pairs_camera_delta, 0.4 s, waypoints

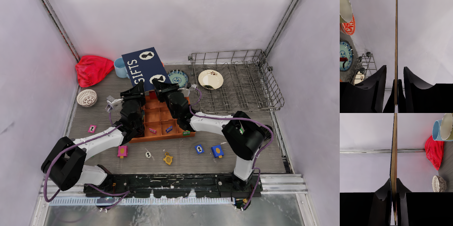R -65 -139 898, -35 -81 47, -1 51 86, 3. L -133 -123 889, -16 -85 51, 1 -52 -86, 24. Camera 978, -2 -50 -87

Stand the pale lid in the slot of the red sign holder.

R: position x=+0 y=+0 z=+0 rotation rx=+0.1 ry=-0.3 rz=-0.1 grip=-3 | L: position x=+1 y=-1 z=-3 rotation rx=+0.9 ry=+0.2 rz=-0.1 grip=-1
